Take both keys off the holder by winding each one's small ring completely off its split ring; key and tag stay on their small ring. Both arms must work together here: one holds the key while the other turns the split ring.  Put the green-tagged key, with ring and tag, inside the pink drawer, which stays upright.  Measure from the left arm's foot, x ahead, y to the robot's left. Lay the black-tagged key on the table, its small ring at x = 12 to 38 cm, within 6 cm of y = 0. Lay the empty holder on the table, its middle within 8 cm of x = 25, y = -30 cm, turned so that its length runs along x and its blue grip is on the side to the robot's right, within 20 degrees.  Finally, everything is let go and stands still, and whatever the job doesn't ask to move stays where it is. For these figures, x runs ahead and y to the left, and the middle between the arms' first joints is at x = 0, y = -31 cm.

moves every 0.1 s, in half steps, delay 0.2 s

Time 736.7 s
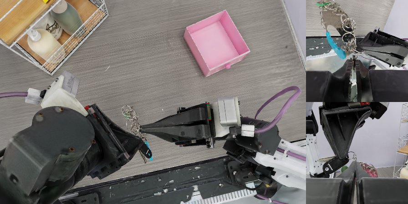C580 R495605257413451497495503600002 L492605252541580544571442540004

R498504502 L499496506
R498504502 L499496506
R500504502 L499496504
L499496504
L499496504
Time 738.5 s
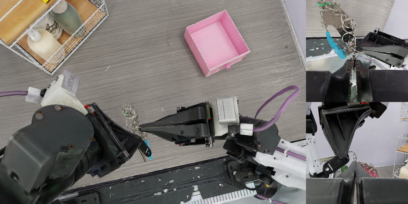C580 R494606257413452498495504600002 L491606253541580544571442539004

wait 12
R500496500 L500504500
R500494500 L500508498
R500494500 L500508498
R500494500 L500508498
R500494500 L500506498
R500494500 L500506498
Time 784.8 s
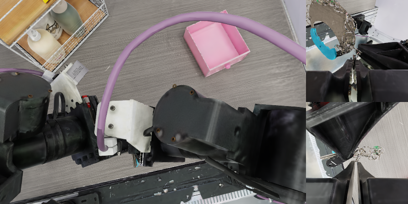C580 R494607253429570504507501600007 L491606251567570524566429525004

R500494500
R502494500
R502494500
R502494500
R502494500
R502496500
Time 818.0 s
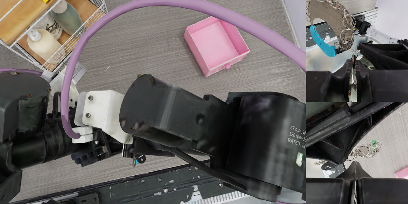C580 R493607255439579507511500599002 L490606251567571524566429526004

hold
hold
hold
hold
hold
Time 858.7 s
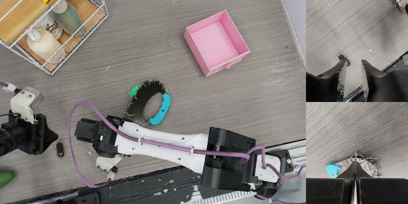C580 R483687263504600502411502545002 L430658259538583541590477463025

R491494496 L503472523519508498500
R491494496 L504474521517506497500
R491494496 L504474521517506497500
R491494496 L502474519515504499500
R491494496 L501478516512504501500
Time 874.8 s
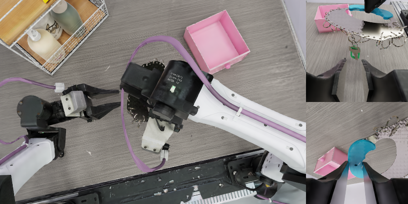C580 R511650279501600501404501529028 L477655281596501528528500404025

R503500507500484500490 L517506497496516499500
R505500507500484500490 L517504497496516499500
R503500505500488500490 L511504496496512499500
R504500503500492500490 L508504493496508501500
L502506490494506501500
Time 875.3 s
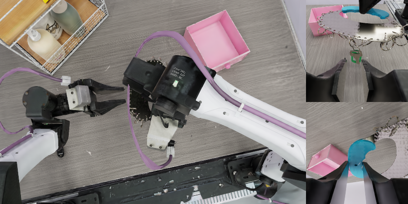C580 R511650281501600501402501521028 L480655283598501520520500402025

L502506490494506501500
L502502492494504499500
L502502492496504499500
L502502492
L501502494
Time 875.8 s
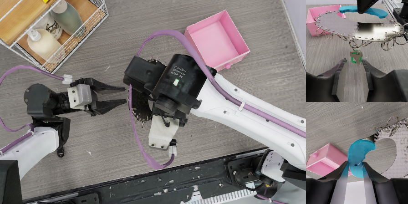C580 R511650282501600501402501518028 L480656283598502518518500402025

L501502496
hold
hold
hold
R498496498
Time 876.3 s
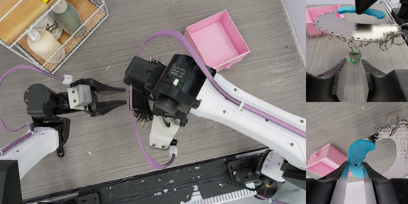C580 R512650282502600501402502518028 L480656282599501516516499401025

R498494500
R498494500
R500496500
R500496500
hold
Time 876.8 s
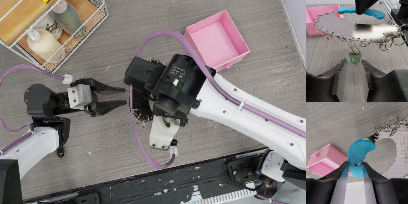C580 R512650282502600500402502518028 L480656282599501516516499401025

hold
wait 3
R500502492496508499490 L500500498500496500500
R497502485494516501490 L500500498500494500500
R497502475491528502490 L499500496498490500500
R496502469489538502490 L498498498500488500500
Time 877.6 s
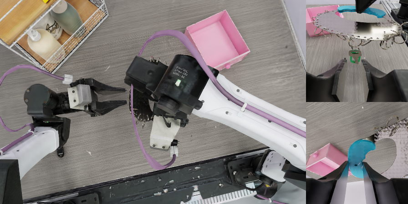C580 R512649282500600501402500518028 L481656282599501516516499401025

R492502461487544501490 L498494500500486500500
R487502454485548503490 L498486502504486501500
R482500449485552505490 L498482500506486501500
R478500450485554505490 L498480500506486499500
R473500451484554507490 L498482500506486499500
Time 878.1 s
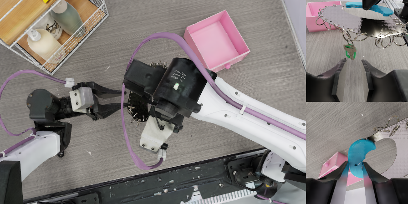C580 R512650278498600496407500536028 L481658281598502521521495402025

R472500457486550507490 L498486502504486499500
R474498468491540506490 L497482504506488499500
R472498476492534507490 L497480504508490500500
R472498478492530507490 L497480504508490500500
R470498477494528507490 L498482502506490501500
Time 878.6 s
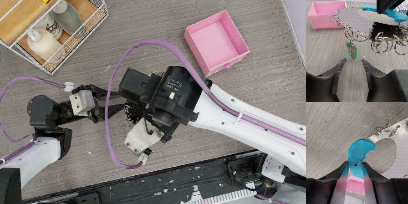C580 R510650270494599490421502562028 L480658281596503528528495404025

R468498477494526509490 L498482500506490501500
R468498479494526509490 L500482500506488501500
R471498482494522507490 L498492498502488500500
R475498484497518505490 L498498498500486500500
R478498487497512505490 L496498501500490500500
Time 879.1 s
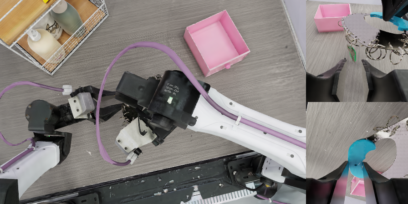C580 R508650267490599488432502573028 L481656280595502533533498405025

R480498490499506504490 L497494504502492500500
R481498492 L497490505504496501500
R483498494 L498490502
R483498494 L498490500
R484498497 L498494500
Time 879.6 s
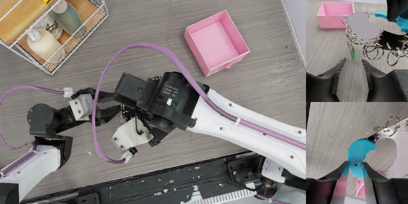C580 R507650266488599488436502577028 L480657280593502537537497407025

R486498499
R489500502 L500504500
R494504501 L500506500
R498506502
R500506500
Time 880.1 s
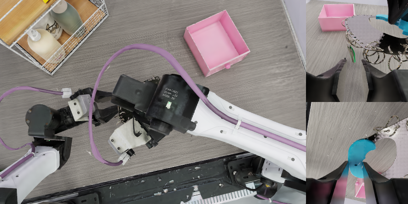C580 R505649266486598488436500577028 L480655280593502537537498407025

hold
hold
hold
hold
L505502503
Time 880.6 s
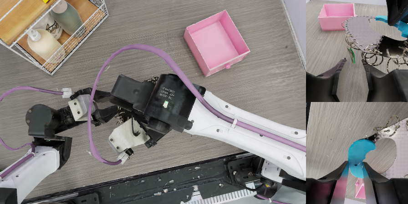C580 R505650266487598488437501577028 L480655280593502537537498407025

L511502508
L516502512
L518502514
L519500518
L518496522
L514492521
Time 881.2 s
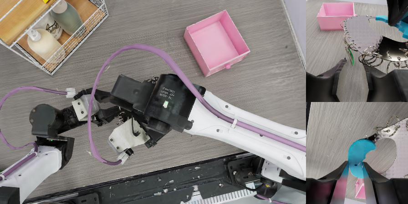C580 R505650266487598488437501577028 L482656280593503538538498407025

L516490520
L518490520
L517492518
L516492514
L510492510
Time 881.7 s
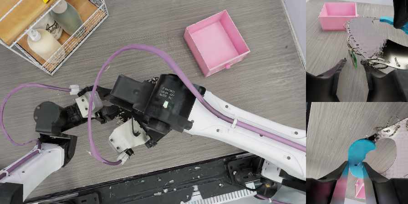C580 R505650265487598488437501577028 L484657283592503539539497408025

L509492508
L509492508
L509492508
L509492506
L505494503
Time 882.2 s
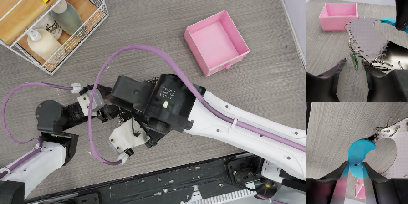C580 R505650265487598488437501577028 L484657284592503539539498408025

hold
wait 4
R500500500497502505490
R498500500492502511490
R498502500489500514490
R498500500486500518490
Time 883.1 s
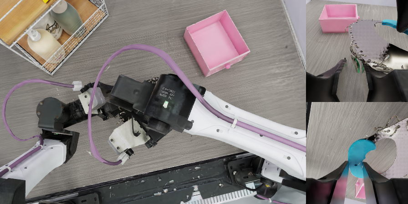C580 R505650265487598487437501577028 L485656284592503538538498408025

R494500499483498521490
R494498499483500521490
R494496499483500521490 L500500502
R494496499485500521490 L502500500
R494494501488498518490 L504500501
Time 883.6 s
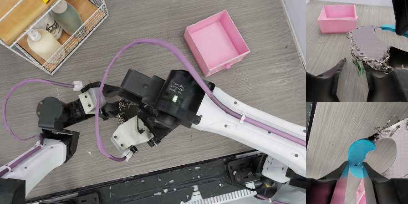C580 R505652264479596480437503577028 L486656284593503537537499407025

R494492501493498515490 L504500503
R493490503496498511490 L503500505
R493492503498500510490 L505500505
R493492503498500508490 L505500505
R493492503498500508490 L505502505
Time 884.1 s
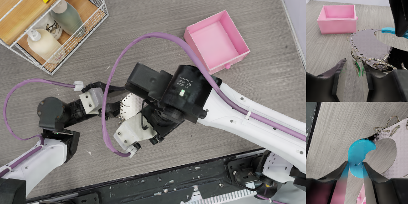C580 R505652264475593475437503577028 L486656284593503537537499407025

R491492502498500508490 L503502505
R491494502498498508490 L502504502
R491496502501498506490
R493498503
R495500503
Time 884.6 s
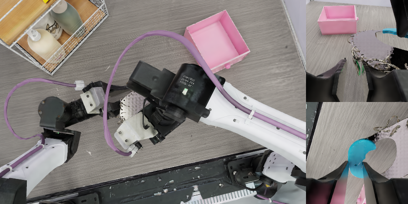C580 R505651264472592474437503577028 L487655285593502537537499407025

R497500504
hold
hold
hold
hold
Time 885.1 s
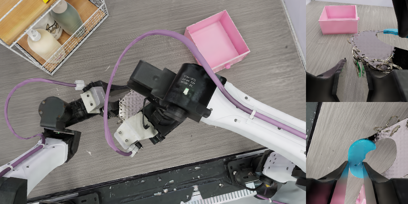C580 R504651264471592474436502577028 L486656285592502538538499408025

R503500507500496500490
R506500509500490500490
R508500512500486500490
R510500510500484498490 L503500496
R512500511498482498490 L503500496
R512500509499482496490 L503500496
R512500511497482495490 L501498496
R512500511497482493490
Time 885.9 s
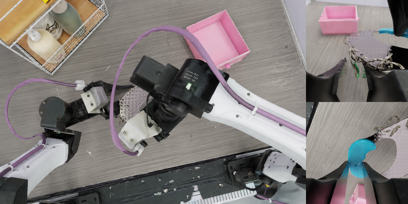C580 R505651266471592473430499572028 L487656285592502538538499408025

R511500506495488493490
R510504502495492493490
R509504496494496491490
R509504494492498490490
R509504494492500490490
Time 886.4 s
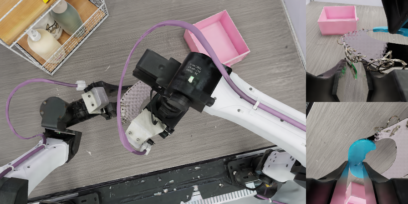C580 R506650269472592472424496565028 L487656285593502538538499407025

R509506494492502490490
R509506494492502490490 L498496500
R509506494494502491490 L498494500
R509506496495502493490 L498492500
R509506498499502494490 L498494500
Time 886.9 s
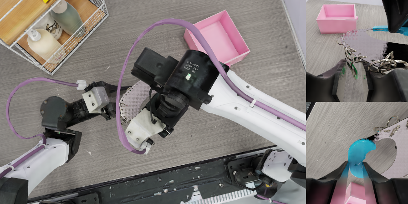C580 R506650268473592470423499564028 L487656285593503537538497407025

R508504500 L498496500
R506504499
R508504500
R506504499
R508504500
R506502501
R506502501
R504502501
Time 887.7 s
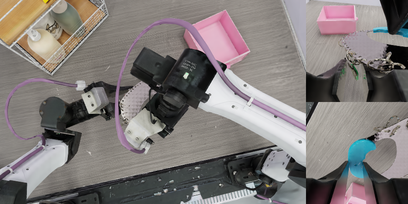C580 R506650268475592469423501564028 L487655284593503537538498407025

hold
hold
hold
hold
L500502502500498500475
L500502502500498500475
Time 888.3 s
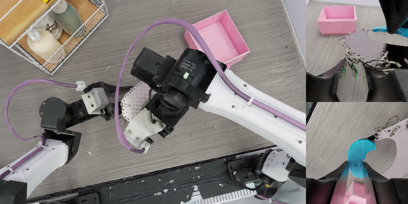C580 R507651268476592470424501565028 L487655284593502537538499407025

L500502502500498500485
hold
hold
hold
hold
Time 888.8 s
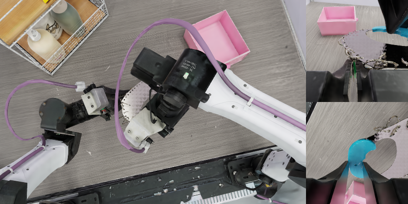C580 R507651269476592470424501565028 L487655284593502538538499407005

hold
hold
hold
hold
hold
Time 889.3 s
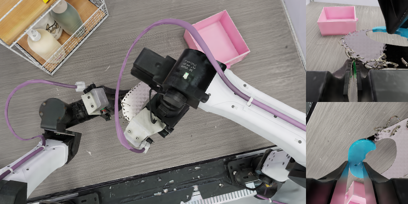C580 R507651269476592470424501565028 L487655284593502538538499407005

hold
hold
hold
hold
hold
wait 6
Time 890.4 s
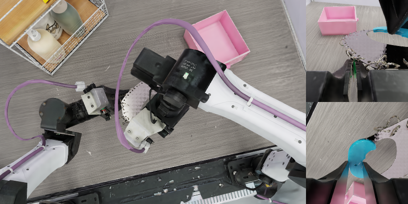C580 R507651268476592470424502565028 L487655284592502538538499407005

R503498496498500508490 L500494498501504504496
R504494493499502514490 L499486496506506511496
R504488489499502522490 L497474493508508518496
R501474488502502531490 L497456495518512522496
R494466489504502538490 L496446497521514527496
R490468488504500540490 L497452495520516529496
R486476489503500542490 L494462489518518532496
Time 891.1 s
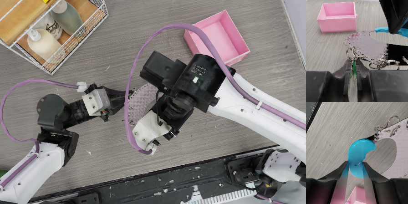C580 R509652266470590468425498566028 L487653283593508537537504407005

R482478488503500544490 L494466482515518534496
R480480488505498546490 L494466482515520536496
R476478487505498546490 L492464480517518536496
R474478488504496548490 L490464481518518539496
R472480488505496546490 L486466479518516539496
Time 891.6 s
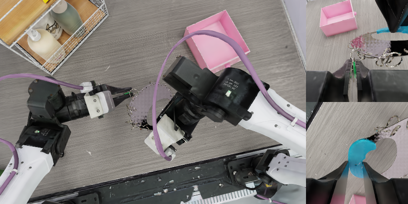C580 R509651264451582470429482567028 L486645283593521530526520405005

R470484489507496546490 L483466482520516539496
R467484491507496546490 L481464482521514537496
R467484493507496544490 L481464484521514537496
R466482495506498540490 L481464486522512533496
R470480496504498531490 L482468490519508526496
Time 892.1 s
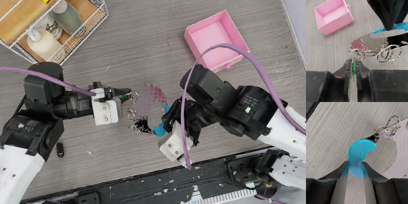C580 R507652262433569472434462565028 L486639280590538522510532406005

R474480499504500529490 L483472492518508522496
R474482499502500527490 L485470495516508522496
R476482499505500526490 L489464496517508518496
R473480501504500528490 L488462498519508518496
R473482501504500528490 L486466497516508520496
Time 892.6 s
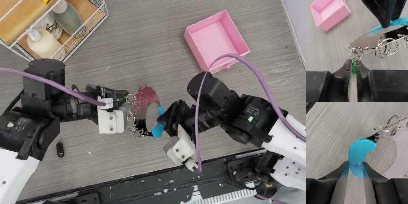C580 R504653261423558473440450563028 L485637278585549520499539408005

R478484499504500521490 L488472498513506515496
R484480501503500515490 L490472500512504511496
R488480499500500510490 L491482502507502506496
R490482498498500508490 L494482501505502503496
R490482498498500508490 L496478501506502501496
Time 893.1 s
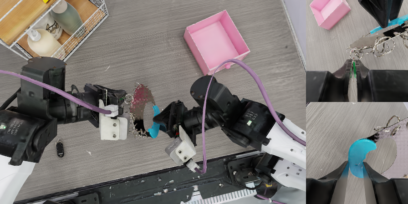C580 R501653262418551474445443561028 L484634277581556520492544411005

R492484500501502506490 L498476502506502499496
R494486501 L499480504
R496490499 L498488502
R496494499 L498494500
L498496498
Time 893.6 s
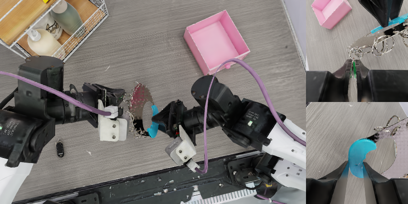C580 R500651262417549474447442561028 L483633278580556521490546412005

L500496498
hold
L500496498
hold
hold
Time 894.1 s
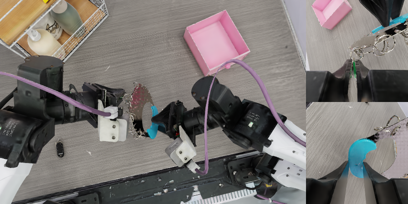C580 R500651261416548474447442562028 L483632278580556521490546412005

hold
hold
hold
hold
hold
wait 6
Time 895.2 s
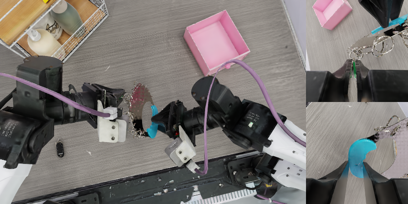C580 R500651261416548475447441562028 L483632277580556521490547412005

R496500501501498506490 L500498498501502504496
R490502500502498511490 L498494498504504509496
R484504501505498515490 L497488495507506516496
R482510498504496519490 L495486497510508521496
R478508497506496522490 L493492496511508527496
R476512497503496523490 L493498496512508529496
R474516497503498523490 L490502498513508533496
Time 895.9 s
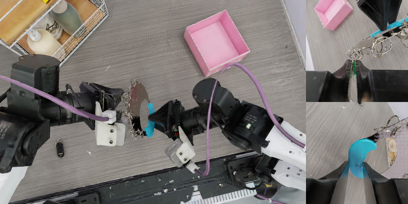C580 R497650263413543477452434558028 L483628277579558520486549414005

R472516498501498525490 L488504499513508535496
R471514500503498525490 L487502501515510538496
R471512504503500525490 L487500501515510538496
R471512504503500523490 L487502501516510538496
R471512504503500523490 L487502501516510538496
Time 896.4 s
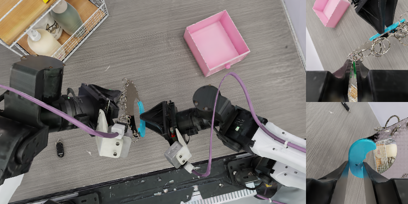C580 R492651263407529478463422550028 L482625275571567520473553420005

R470512506503502523490 L489502502517510536496
R472510508505502524490 L489500504517510536496
R474510509505504524490 L489502504517510534496
R478508510504506521490 L491500506515510534496
R486508507501506515490 L492502507513508527496
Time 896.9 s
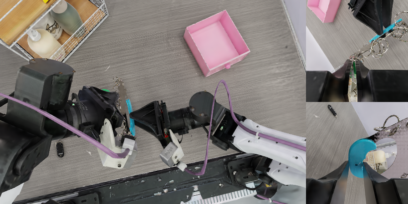C580 R484652264404515477476413543028 L481623273560577522459554427005

R490506508499508512490 L494502509512508523496
R492508509498508510490 L496504509512506523496
R492510509498508508490 L496506507510506522496
R490510508500508510490 L497506505510506522496
R490510510500510510490 L496504507512506523496
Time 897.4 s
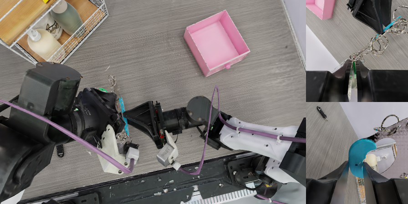C580 R480652265403505478486409538028 L479622272552582524449553432005

R492510511498508508490 L496506509510504521496
R498508510497508504490 L498506510507504516496
R502506511494508501490 L499504512506502511496
R502506511494508499490 L499502512506502509496
R502508509492506498490 L500506510504500509496
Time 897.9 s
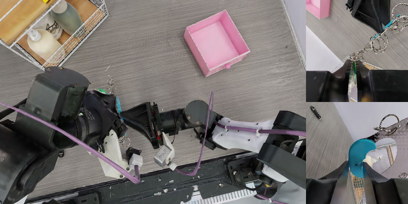C580 R478652265402500479492407535028 L479623271547584526443551436005

R503510507492506498490 L500506510504500509496
R503510507495504497490 L502506509503500507496
R503510505495504497490 L502506509
R504508503 L501504506
R504506501
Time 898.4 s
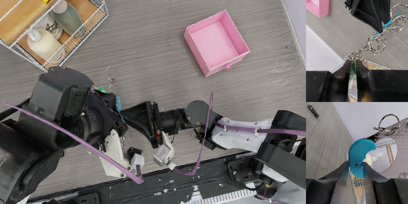C580 R478652266402499481494407537028 L479623272545585527441551437005

R502504500
hold
hold
hold
hold
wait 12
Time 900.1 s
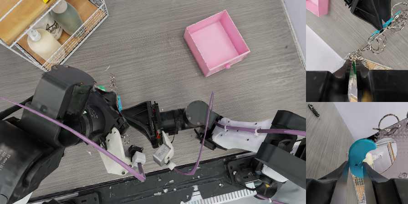C580 R478653266402500482493408537028 L479623273544586527441550437005

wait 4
R500502500500500500517
R500502500500500500517
R500500500500500500516
R498494500
R498490500
R498490500
R506490501
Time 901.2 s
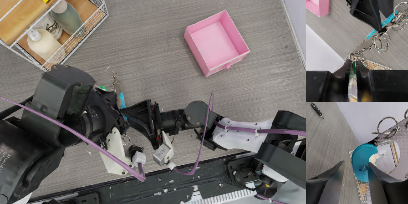C580 R479654266402502483492408539043 L479623273544585527441551437005

R514490503
R532488505
R547486508
R557482510
R560482508503496505500
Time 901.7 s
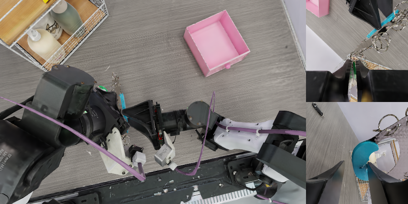C580 R481654266401502483492408539043 L479623273544585527441551437005

R556480504493496503500
R553476501483498503500
R553466499473500502500
R553468499467500499500
R555470501462502496500
